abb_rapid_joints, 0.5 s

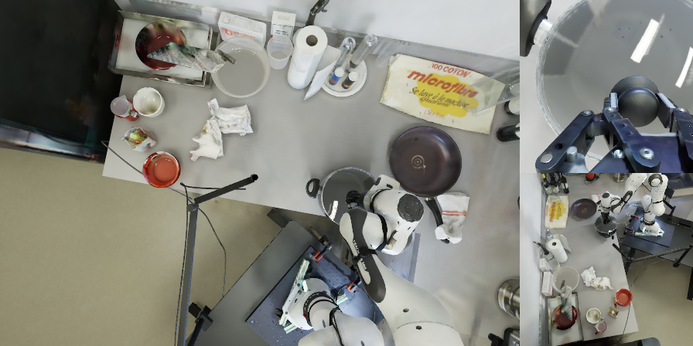R joints 59 -3 -37 -147 -3 145 -35, 413 177 145, 0 1 -100, -86 51 1, 46. Camera 212 496 1090, 3 3 -100, 66 -75 0
MoveAbsJ [58.9,-3.3,-36.5,-146.8,-2.9,145.0,-34.7], vmax, fine, tool0;
g_MoveTo 46.4;

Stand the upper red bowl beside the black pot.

MoveAbsJ [58.9,-5.2,-36.6,-146.7,-4.4,143.5,-34.0], vmax, fine, tool0;
g_MoveTo 65.6;
